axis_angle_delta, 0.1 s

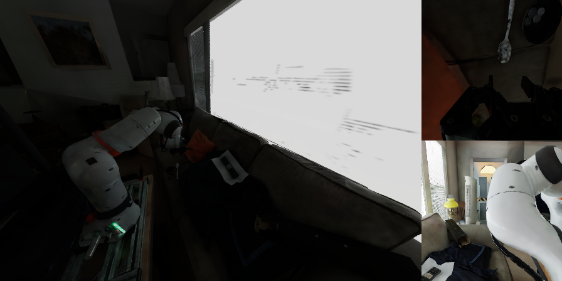R 312 632 56, -4 26 -96, -100 6 6, 56. Camera 270 -455 794, 31 82 -48, 93 -36 0

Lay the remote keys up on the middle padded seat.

position: 2.6 -6.0 5.8; rotation: -0.36 -0.92 -0.16 3.0; gripper: 6.2
